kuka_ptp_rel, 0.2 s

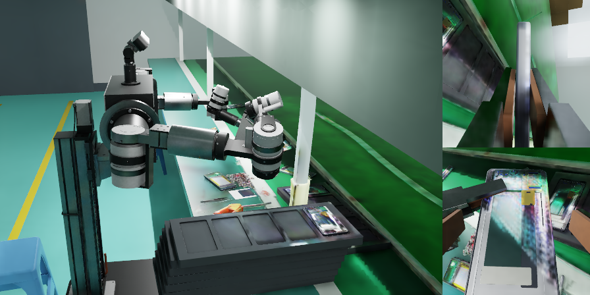R joints -3 70 17 -101 66 58 57, 536 -48 270, 47 65 -60, 55 -74 -38, 74. L joints 4 85 -5 -105 160 -75 21, 565 27 234, 83 -43 -34, 22 -31 93, 8. Camera 84 -1769 878, 13 93 -34, 99 -14 0

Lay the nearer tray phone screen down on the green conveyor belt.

R: PTP_REL {A1 0.24, A2 -0.48, A3 0.13, A4 -0.50, A5 0.37, A6 0.18, A7 0.04}
L: GRIP(0.0)
